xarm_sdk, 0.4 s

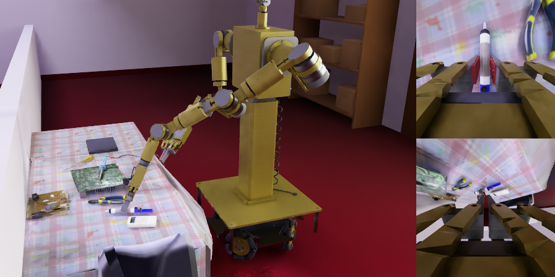R 509 84 162, 64 52 -57, -64 77 -1, 0. L 709 220 28, 45 4 -89, -26 -95 -17, 18. Base. Camera 922 1821 907, -32 -88 -34, -94 34 0
right.set_servo_cartesian([508.6, 83.5, 161.6, -179.0, 55.5, -139.6])
right.set_gripper_position(0)
left.set_servo_cartesian([709.1, 220.0, 28.0, -169.3, -24.6, -19.7])
left.set_gripper_position(183)
base.move(0.0, 0.0, 0.0)

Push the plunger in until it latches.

right.set_servo_cartesian([508.6, 83.5, 161.7, -178.8, 55.5, -139.5])
left.set_servo_cartesian([709.4, 217.0, 26.3, -169.3, -24.8, -19.9])
left.set_gripper_position(386)
